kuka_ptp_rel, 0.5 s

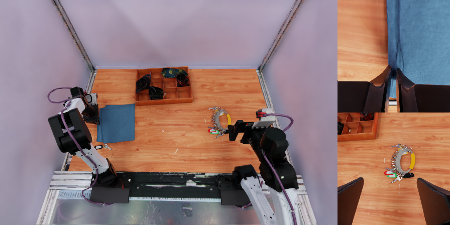R joints 10 18 46 -46 1 8, 176 -271 263, 94 15 -32, 12 -98 -13, 88. L joints 25 100 63 -37 7 17, 305 434 40, 30 -1 -95, 12 -99 5, 9. Camera -174 2 954, 51 3 -86, 2 -100 -2

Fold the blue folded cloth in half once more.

L: PTP_REL {A1 -0.01, A2 -0.47, A3 -0.09, A4 -0.33, A5 0.07, A6 -0.17}
L: GRIP(0.0)
